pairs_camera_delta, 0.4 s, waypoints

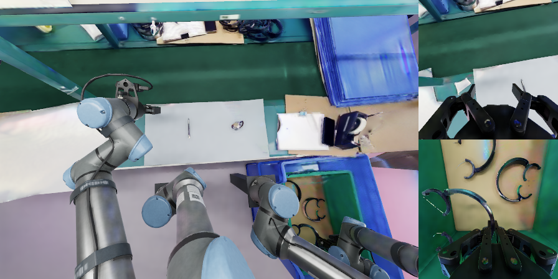R 695 628 880, -3 18 98, 100 -6 4, 10. L -282 -146 642, 1 -27 96, 99 11 2, 88. Camera 799, 3 -17 -98

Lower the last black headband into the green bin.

R: position x=-3 y=+17 z=+96 rotation rx=+0.0 ry=+0.0 rz=+0.5 grip=-9 | L: position x=+0 y=+0 z=+0
